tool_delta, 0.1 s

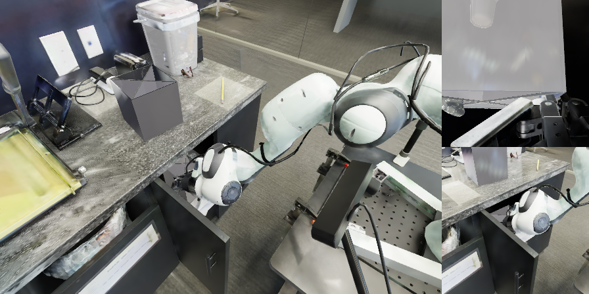R -170 755 554, -58 58 57, -68 3 -73, 4. Camera 909, 0 72 69, 100 0 0

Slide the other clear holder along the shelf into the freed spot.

R503502482503501501497
